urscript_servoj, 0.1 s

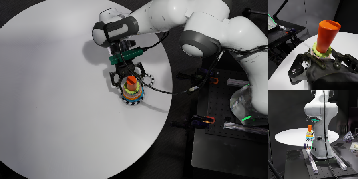R joints -19 47 1 -97 36 94 24, 489 10 85, -42 75 -50, 87 49 0, 85. Camera 413 429 1489, 5 -29 -96, -99 -15 0
servoj([-0.3241, 0.8278, 0.0220, -1.6925, 0.6235, 1.6340, 0.4152])
rq_move(9)

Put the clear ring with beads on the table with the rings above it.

servoj([-0.3230, 0.8064, 0.0196, -1.7017, 0.6251, 1.6179, 0.4356])
rq_move(125)
